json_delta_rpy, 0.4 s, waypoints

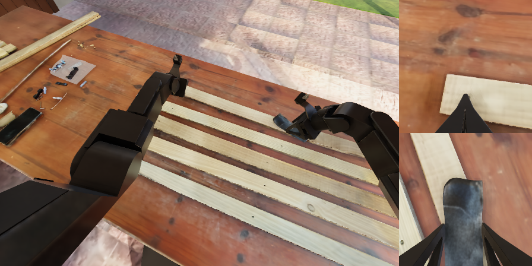R 560 -310 26, 36 37 -86, 71 -71 -1, 46. L 747 104 23, 61 -20 -77, -31 -95 0, 0. Base. Camera 220 24 562, 50 0 -87, 0 -100 0

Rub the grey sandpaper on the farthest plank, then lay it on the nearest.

{"right": {"position": {"x": -37.6, "y": -94.3, "z": 8.8}, "rotation": {"roll": -0.6, "pitch": 1.0, "yaw": 0.3}, "grip": 0.40}, "left": {"position": {"x": -5.7, "y": 1.8, "z": -9.8}, "rotation": {"roll": 0.1, "pitch": 1.2, "yaw": 0.1}}}
